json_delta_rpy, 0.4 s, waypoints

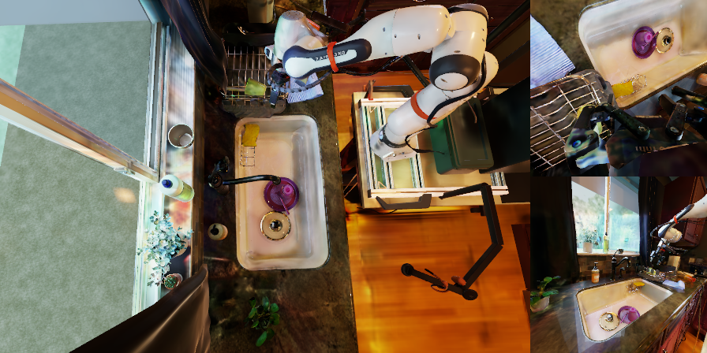R 528 -102 209, 12 33 -94, 30 89 35, 87. Camera 569 446 1233, 0 -22 -98, -100 0 0

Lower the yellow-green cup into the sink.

{"arm": {"position": {"x": 69.6, "y": -159.4, "z": -37.0}, "rotation": {"roll": 1.6, "pitch": 0.4, "yaw": -0.5}, "grip": 0.96}}
